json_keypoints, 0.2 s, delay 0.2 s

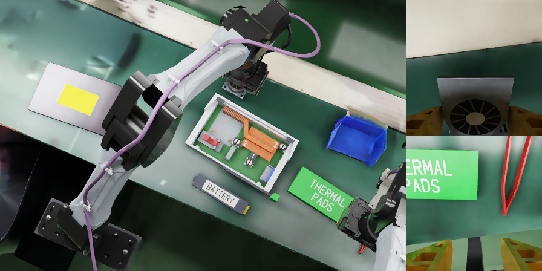R 220 -262 102, 0 0 -100, -14 -99 0, 36. L 429 68 53, 4 -1 -100, -12 -99 1, 49. Camera 57 -7 1064, 22 9 -97, 39 -92 0
{"right": {"points": [219.7, -262.3, 222.3, 223.5, -234.0, 102.4, 215.9, -289.9, 102.3]}, "left": {"points": [424.2, 69.1, 172.4, 424.9, 33.4, 52.7, 433.6, 102.2, 52.3]}}

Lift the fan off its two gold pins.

{"right": {"points": [219.6, -262.4, 222.4, 223.5, -234.3, 102.5, 216.1, -289.6, 102.3]}, "left": {"points": [426.0, 71.0, 146.9, 421.3, 41.2, 27.1, 429.2, 99.4, 26.7]}}
